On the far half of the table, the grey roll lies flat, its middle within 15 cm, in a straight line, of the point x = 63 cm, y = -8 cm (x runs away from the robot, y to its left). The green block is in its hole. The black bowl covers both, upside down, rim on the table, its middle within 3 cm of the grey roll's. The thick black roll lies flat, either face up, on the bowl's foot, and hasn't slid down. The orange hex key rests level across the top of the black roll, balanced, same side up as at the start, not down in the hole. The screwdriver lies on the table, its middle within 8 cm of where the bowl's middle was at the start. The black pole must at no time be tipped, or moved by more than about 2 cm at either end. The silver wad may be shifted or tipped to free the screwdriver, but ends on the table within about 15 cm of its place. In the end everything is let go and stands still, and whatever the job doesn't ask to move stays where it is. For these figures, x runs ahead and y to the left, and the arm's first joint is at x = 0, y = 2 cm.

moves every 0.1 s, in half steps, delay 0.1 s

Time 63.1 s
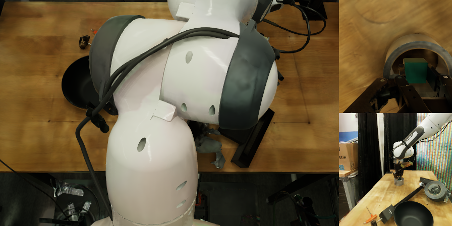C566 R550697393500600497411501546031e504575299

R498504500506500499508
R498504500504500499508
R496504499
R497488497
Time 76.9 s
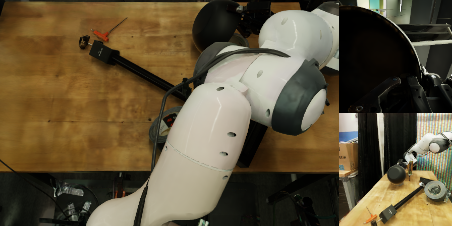C566 R537655396405475520525403495006e536610313

hold
R495518503
R493536505
R492546507500498500494
R493552505
R495554503
R497554503
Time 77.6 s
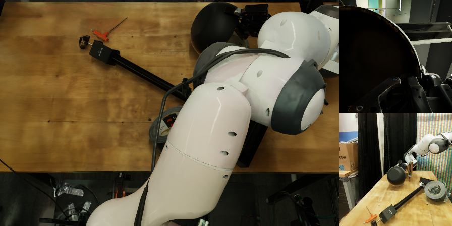C566 R536658396406474521526403496006e536611314

R506544501
R514532501505496497494
R520522500505496495494
R527516500506496493494
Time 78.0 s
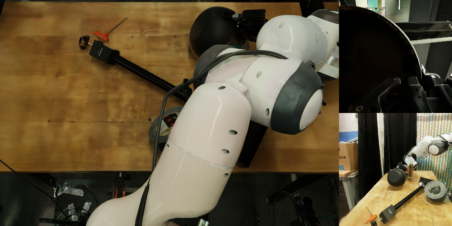C566 R536662396406474522526404497006e537613314

R527518498503496488514
R525522497499496484506
R522530494497496475512
R518532494495494468500
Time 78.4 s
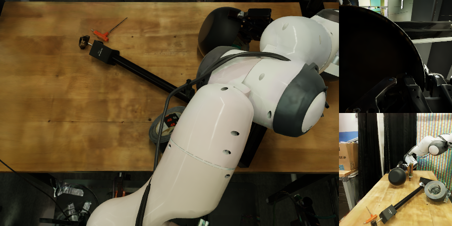C566 R539661396405477522523403496013e537613314

R515536495494494460514
R511536496494494454509
R507536495493494449517
R505536495491496447510
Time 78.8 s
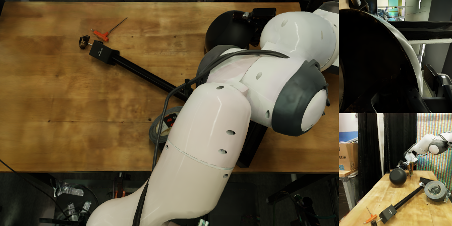C566 R542664395403492523508400500028e536610313

R503538497492496443520
R499538494490496443512
R495538493490496443526
R493536492490496443517
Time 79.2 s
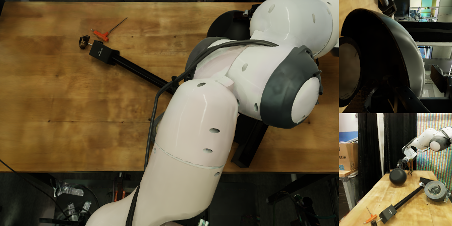C566 R543668396404519522482402506048e530603313

R506542489491496445531
R518546483491496447524
R535548479493496456516
R548546478494496462507
